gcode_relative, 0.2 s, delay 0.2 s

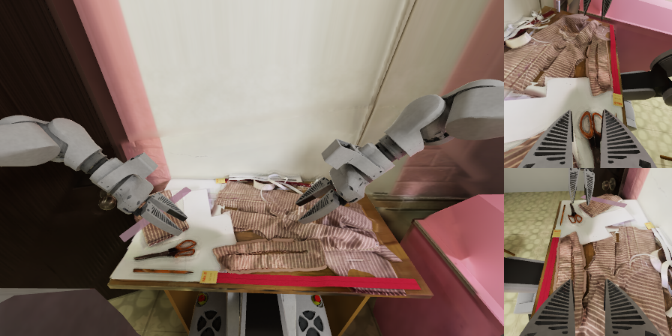R 157 -111 130, 2 62 -79, 100 -5 -1, 54. L 145 235 90, -11 -67 -74, -97 -9 23, 53. Base. Camera -231 26 549, 82 1 -58, 0 -100 0

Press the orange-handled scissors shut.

T1 G91 G1 X-1.2 Y-0.5 Z-1.4 A-0.1 B0.3 C-0.1 S54.5
T2 G91 G1 X0.0 Y0.1 Z4.4 A0.0 B0.0 C0.0 S54.8
